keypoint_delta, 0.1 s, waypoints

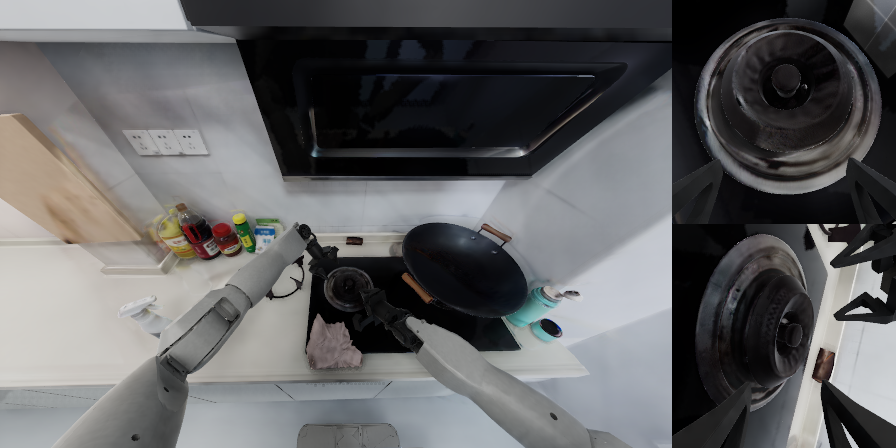R 107 675 343, -46 52 72, -25 -85 46, 49. L -18 686 467, 57 76 -31, -48 1 -87, 88. Base. Camera 756, 0 67 74, 100 0 0

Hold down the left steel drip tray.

R500501501498497501497505496 L512507498487498490501502493
